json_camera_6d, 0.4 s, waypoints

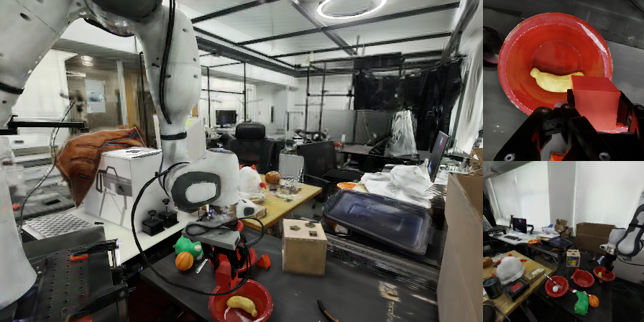R -45 310 649, 0 98 22, -92 -8 38, 49. Camera 564, 1 -98 -21
{"arm": {"position": [-0.045, 0.310, 0.649], "rotation": [-0.393, 0.205, -0.896, -0.919, -0.083, 0.384], "gripper": 0.049}}

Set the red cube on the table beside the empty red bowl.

{"arm": {"position": [-0.063, 0.287, 0.650], "rotation": [-0.412, 0.183, -0.893, -0.911, -0.097, 0.400], "gripper": 0.009}}
